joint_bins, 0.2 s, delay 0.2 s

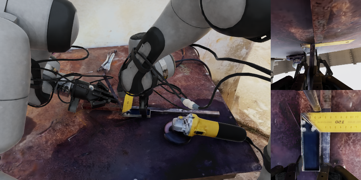R joints 35 19 -7 -132 1 149 -50, 456 -47 31, -1 -4 -100, 98 -20 0, 39. L joints -29 35 33 -123 -83 90 -16, 485 76 88, -12 -92 -37, 97 -18 14, 13. Camera -173 31 710, 75 -5 -66, -9 -100 -3

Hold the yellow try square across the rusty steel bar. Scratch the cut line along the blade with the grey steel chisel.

128 128 128 128 128 128 128 0 128 128 129 128 128 128 128 0
